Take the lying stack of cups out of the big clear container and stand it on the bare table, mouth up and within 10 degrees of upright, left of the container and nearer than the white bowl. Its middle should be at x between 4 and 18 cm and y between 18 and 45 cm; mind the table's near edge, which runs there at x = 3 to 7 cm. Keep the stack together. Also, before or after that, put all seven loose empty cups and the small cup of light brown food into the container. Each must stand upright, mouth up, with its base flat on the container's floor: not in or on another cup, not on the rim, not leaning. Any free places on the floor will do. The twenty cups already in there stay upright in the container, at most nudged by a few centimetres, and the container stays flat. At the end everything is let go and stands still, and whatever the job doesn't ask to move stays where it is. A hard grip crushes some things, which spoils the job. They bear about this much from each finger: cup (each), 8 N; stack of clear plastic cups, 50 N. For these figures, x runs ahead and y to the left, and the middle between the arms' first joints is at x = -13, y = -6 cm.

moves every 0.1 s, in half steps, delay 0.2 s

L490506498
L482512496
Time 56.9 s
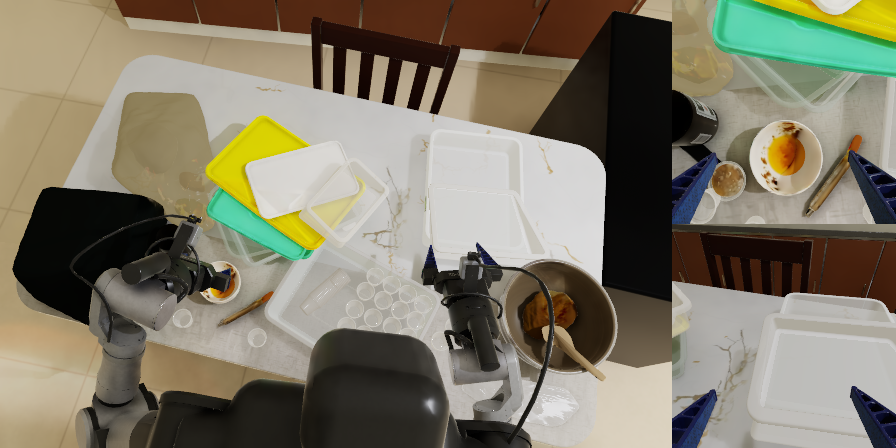C568 R572761346495528596600497506104e581753215 L434764335521583552594497467103e405743251

L459528489487508505488e457462482
L440542482477514509488e436438492
L413556476467520517473
L406566470460526522478
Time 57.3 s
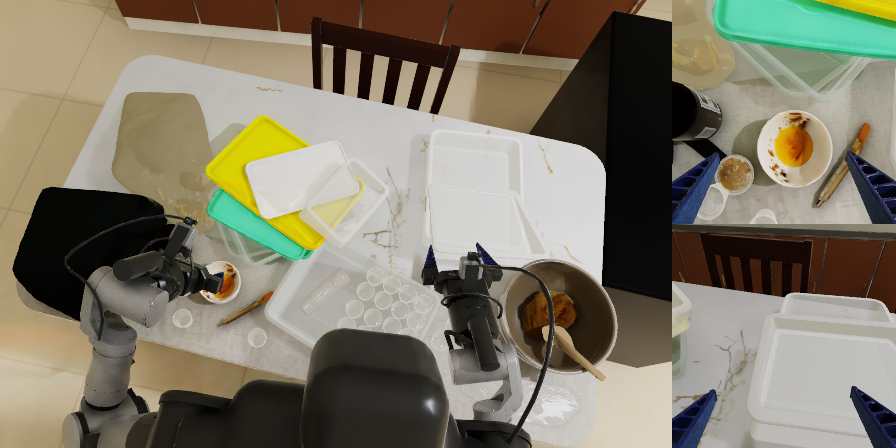C568 R572761346495528596600497506104e581753215 L429767333521586547593497463097e401739250

L413558476462524522476e455428535
L425552479466522521485e459428534
L436542483478514516491
L454532487488508508500
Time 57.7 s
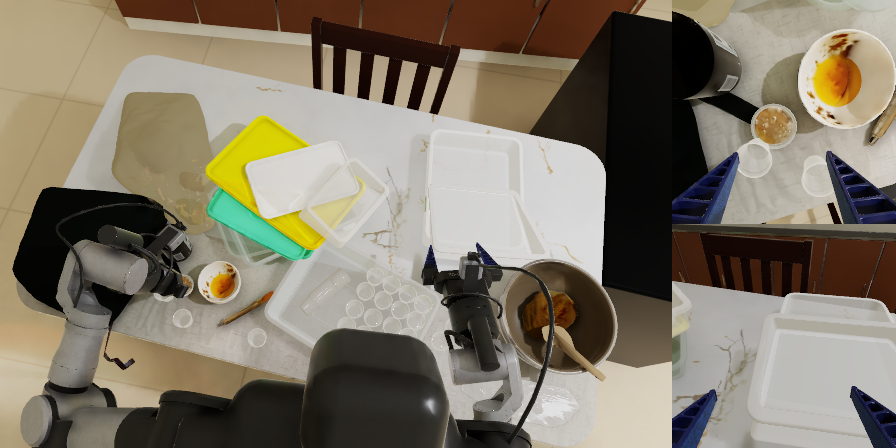C568 R572761346495528596600497506104e581753215 L411779328513597520584500446067e391726254

L469520493495504505500e486474499
L480512496e484470496
L489508493
L497506495
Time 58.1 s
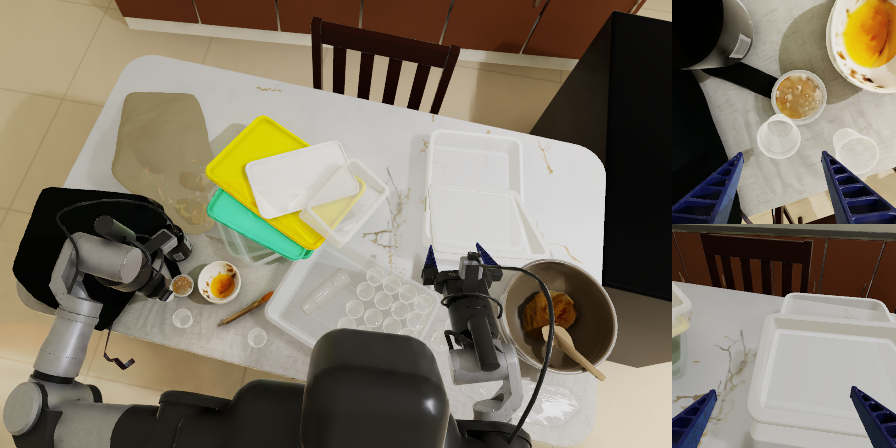C568 R572761346495528596600497506104e581753215 L402785326508599512581500441062e388719256

hold
hold
L498516500500500500495
L498530502500500500508
L498552500
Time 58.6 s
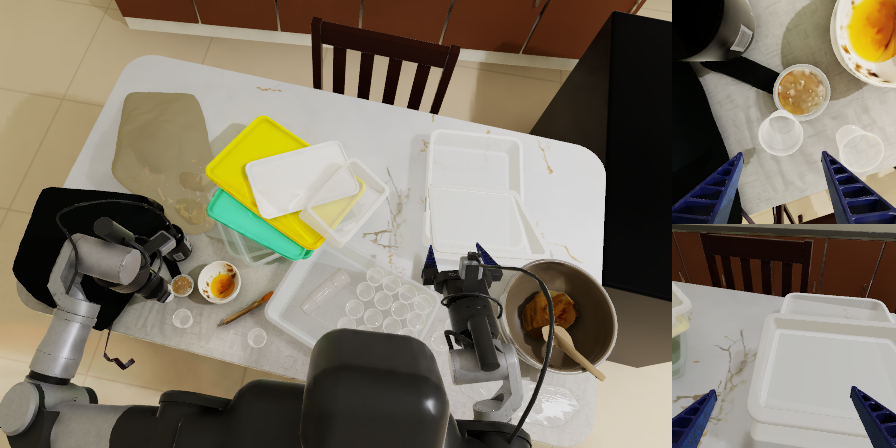C568 R572761346495528596600497506104e581753215 L401786326508599512581501441062e387718256

L500564500498500500495
L502550498498500500495
L502530500500500498495
L501514504500500498495
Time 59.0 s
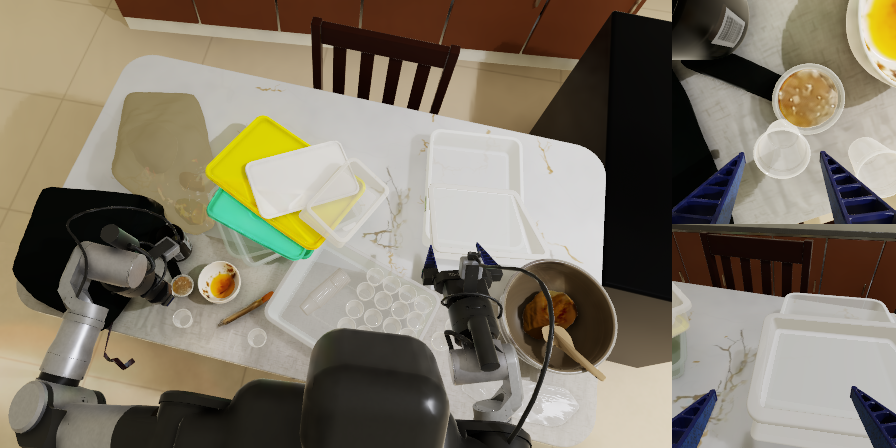C568 R572761346495528596600497506104e581753215 L401796325508599511581500441059e389722256

L500506500500500500495
L500500502500500500495
L502500502500500500495
L502500500500500500495
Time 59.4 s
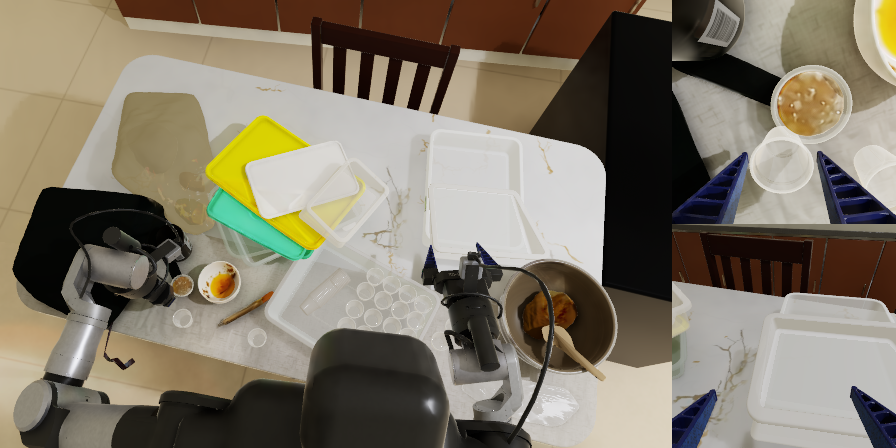C568 R572761346495528596600497506104e581753215 L401799326508599511581500441055e390723256

L502500500500500500495
L500500500500500500495
L500500500500500500495
L500500500500500500495
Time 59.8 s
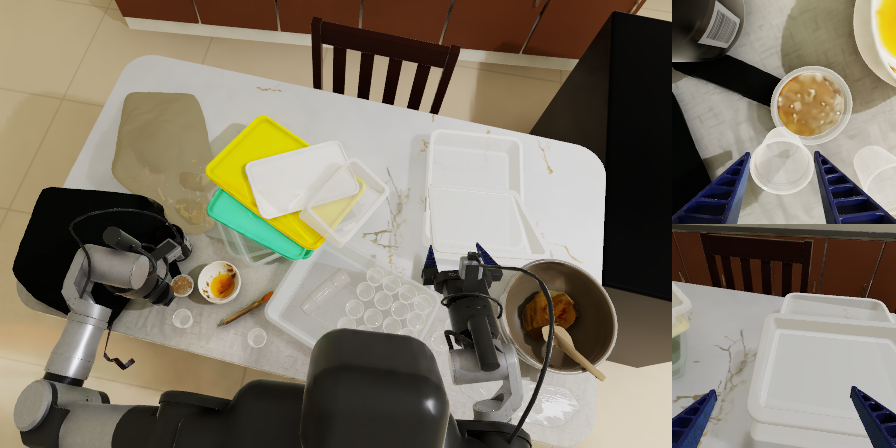C568 R572761346495528596600497506104e581753215 L401799326508599511581500441051e390723256

L500500500500500500495
L500500500500500500495
L500500500500500500495
L500498500500500500495
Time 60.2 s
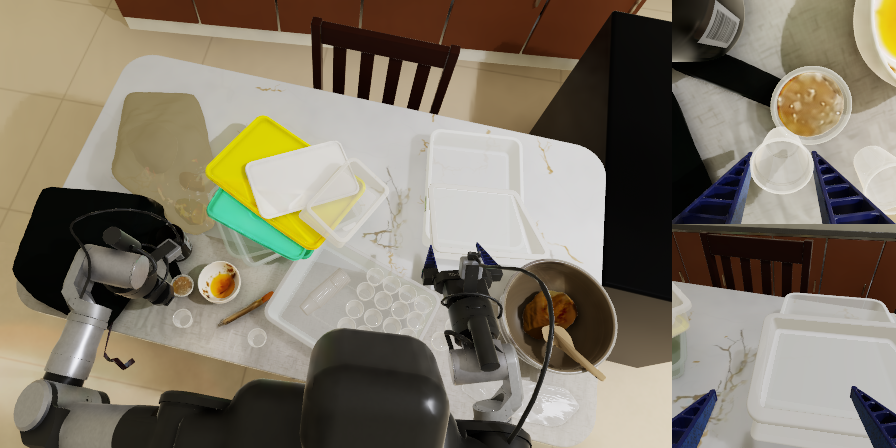C568 R572761346495528596600497506104e581753215 L401799326508599511581500441046e390723256

L500498500500500500495
L500500500500500500495
L500500500500500500495
hold
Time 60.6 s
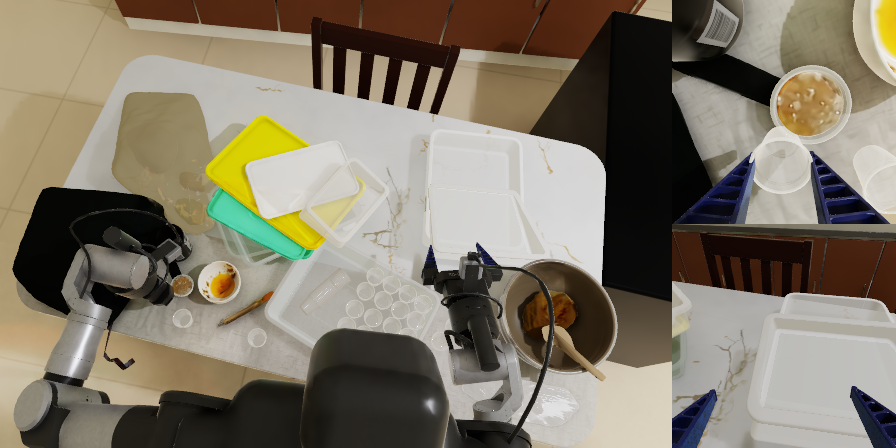C568 R572761346495528596600497506104e581753215 L401799326508599511581499441042e390723256

hold
L500486500500500500495
L500474500500500500508
L502444500
L507422497
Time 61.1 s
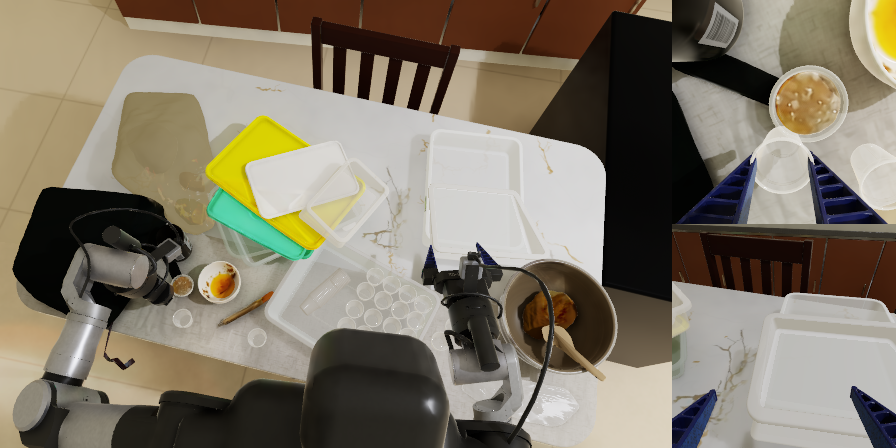C568 R572761346495528596600497506104e581753215 L401797326508599511581499441040e390722256

L542416495502498500500
L579422485
L610452478502498500500e492472519
L622478478502496502500e497476532
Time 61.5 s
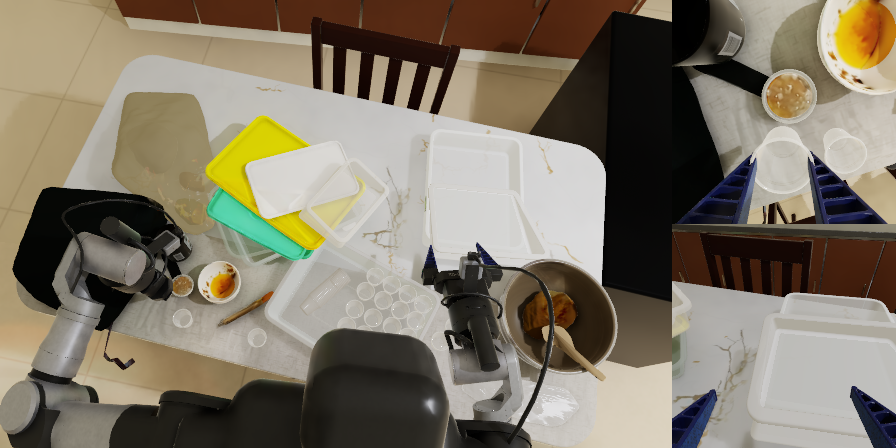C568 R572761346495528596600497506104e581753215 L407783324508599510583499444040e387718257

L628496470500498502500
L627498473502498500500
L631500474500498498500
L631500474500498500500e543516582
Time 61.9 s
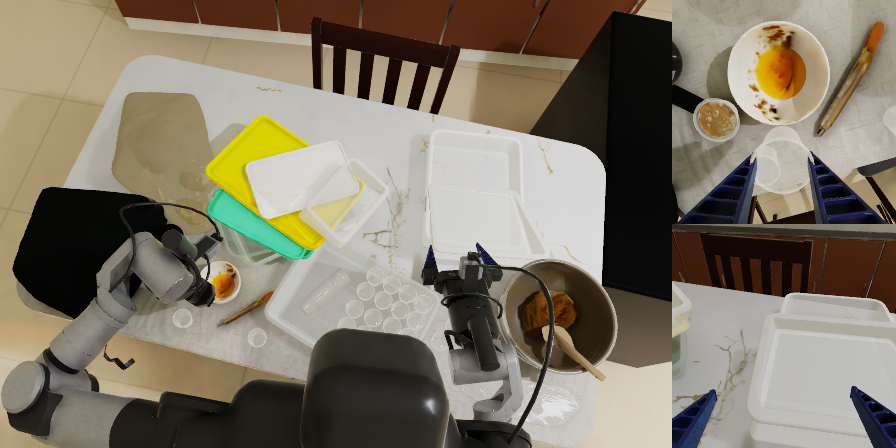C568 R572761346495528596600497506104e581753215 L432778319507599511586500448040e389716265

L629498474500498500500e556512589
L627498473502498500500
L629500472500498500500
L629502472500498500500e597510586
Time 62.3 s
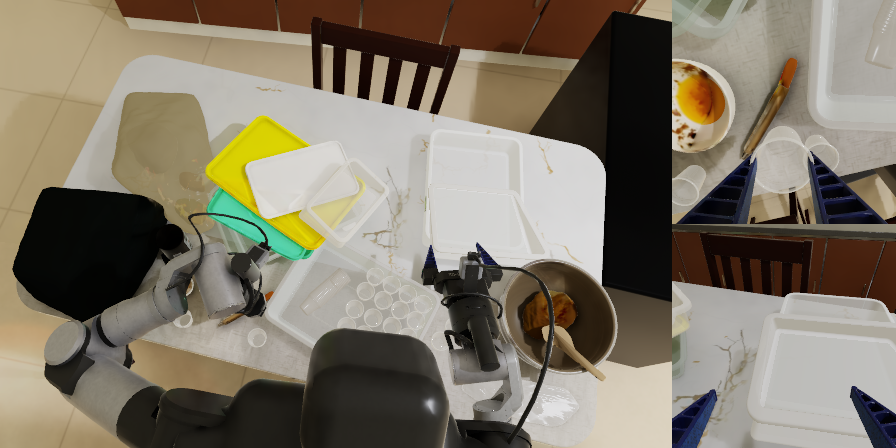C568 R572761346495528596600497506104e581753215 L459778314506599512588500453040e400722280

L622512476502496500500e599498578
L618522478
L578552483
L537578490e524510503
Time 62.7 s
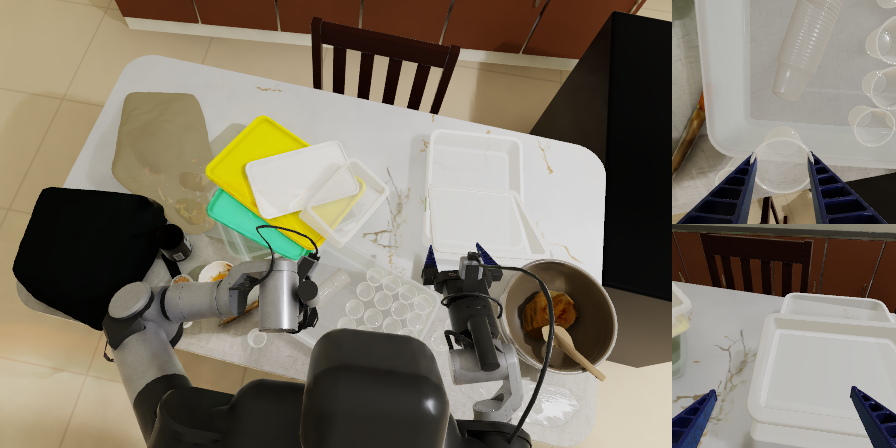C568 R572761346495528596600497506104e581753215 L485780308506599513590500456040e419727295

L508578494e498498502
L498564500
L496544501
L497530497
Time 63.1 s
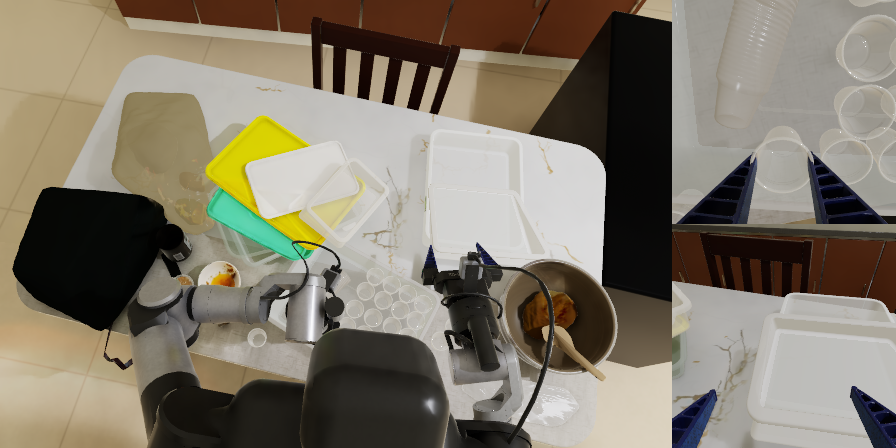C568 R572761346495528596600497506104e581753215 L494793306507599513590500456040e427729297

L498514500498498500514e497480514
L498508498498498500510e498472518
L497502503502500502505
hold
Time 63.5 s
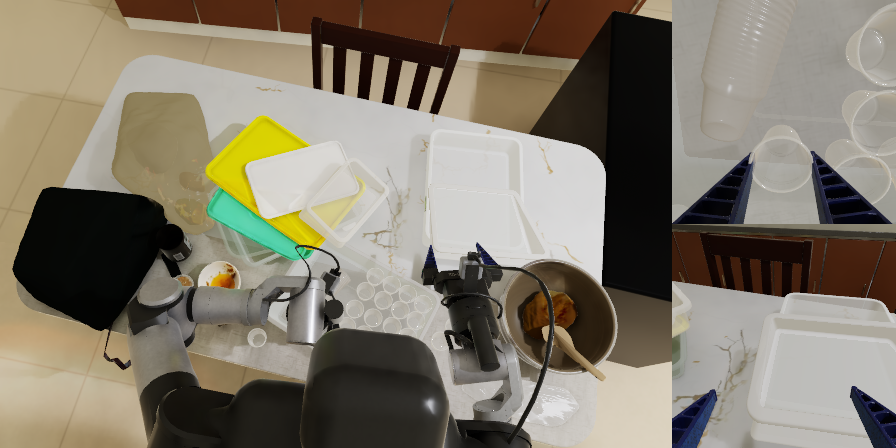C568 R572761346495528596600497506104e581753215 L494798306507599512590499457046e426729297

hold
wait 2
L498488498
L497474493
L493444486
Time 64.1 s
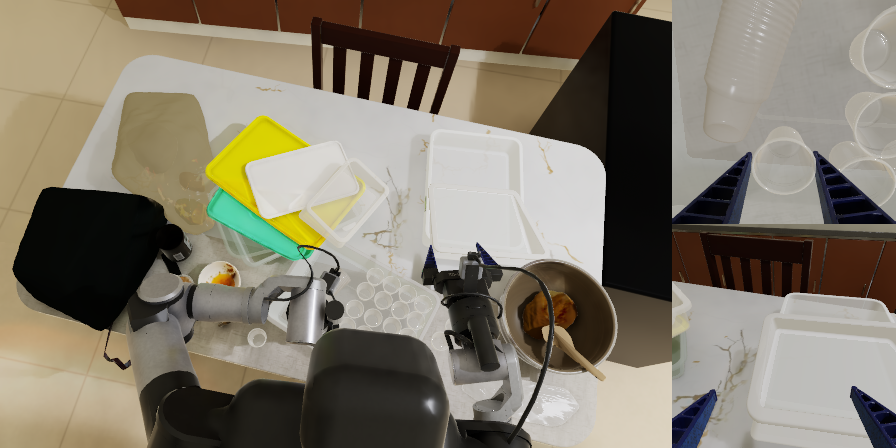C568 R572761346495528596600497506104e581753215 L493798306506599512590500457049e426726299

L484420482e484444525
L440432503503496497500e433426505
L398452526507492497500
L376478533507486497500
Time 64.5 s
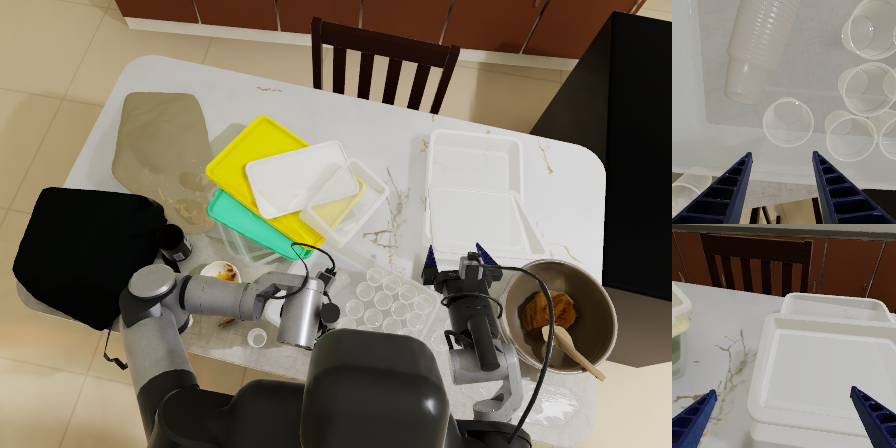C568 R572761346495528596600497506104e581753215 L489787303506599512591500458049e422720300

L377494536507484497500
L373500535504482499506
L375500535505482497506
L372500539507482497507
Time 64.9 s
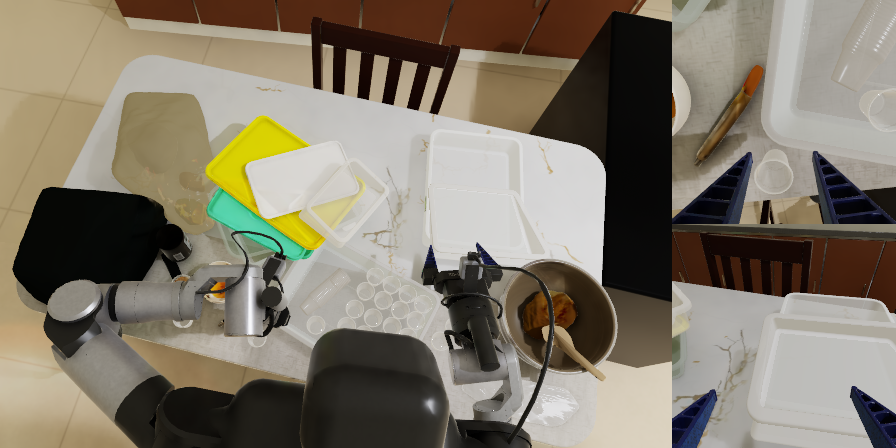C568 R572761346495528596600497506104e581753215 L464783311506598517594500467049e399704288

L368500538506482499505
L369500536506480499505
L367502535506480499500e486428444
L384508506506484501500
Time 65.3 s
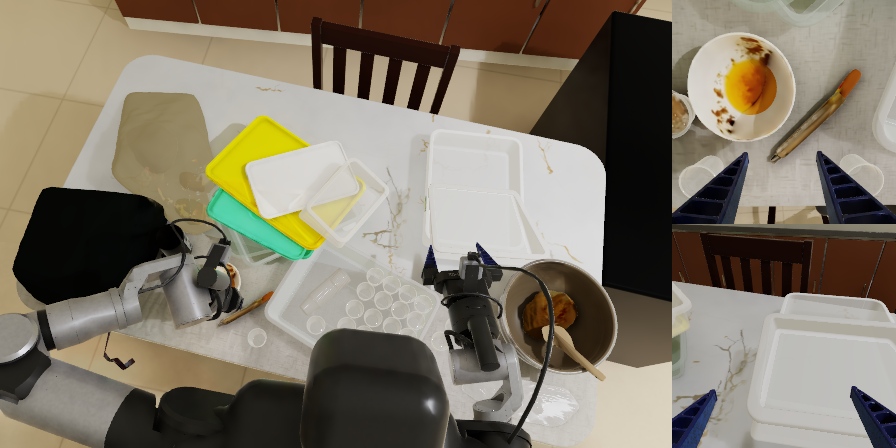C568 R572761346495528596600497506104e581753215 L438782319506597522598499478055e386686272

L401512477504486501500
L446516451500492500500
L474516441
L499512449
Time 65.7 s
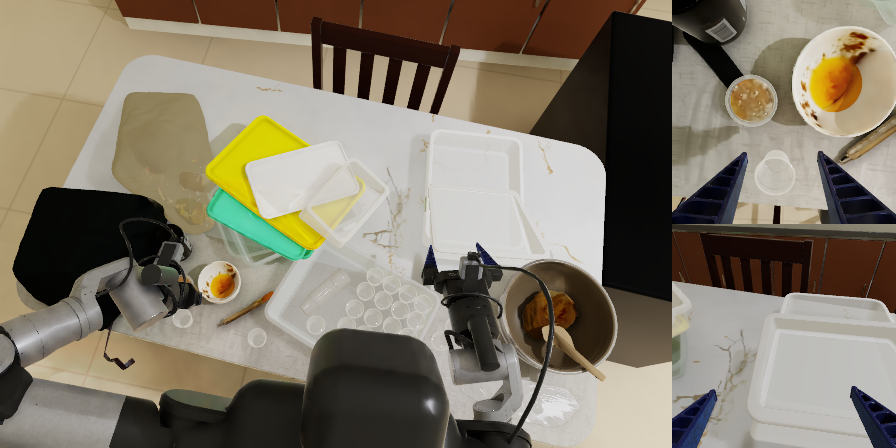C568 R572761346495528596600497506104e581753215 L416783320504596527599500489056e386671263

L500508465
L502504484
L502502492
hold
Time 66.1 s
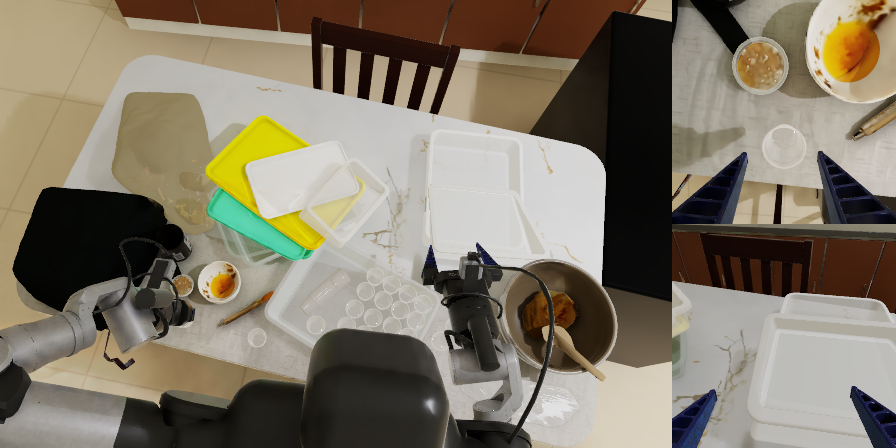C568 R572761346495528596600497506104e581753215 L414785312503596527599500489056e387666261

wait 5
L500514498502500500496
L500530498
L503550495
L496562499
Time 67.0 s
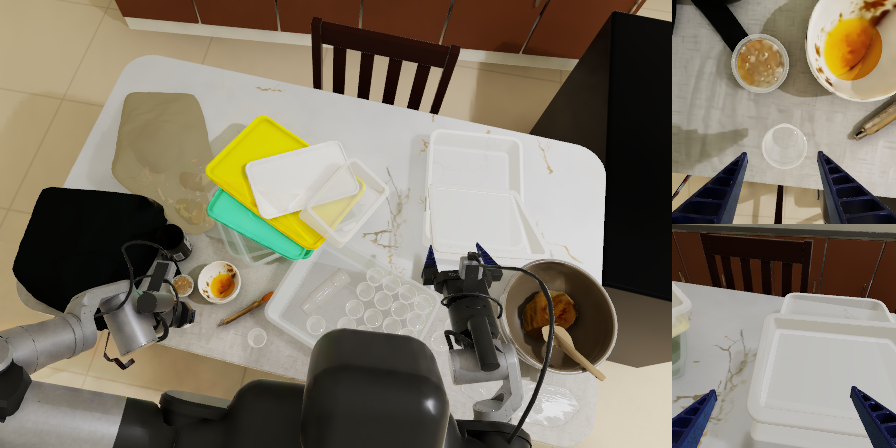C568 R572761346495528596600497506104e581753215 L414787311503596528599500489056e386668261

L496550499498498500495
L496530499498498502508
L496514501
L498504502500500500495
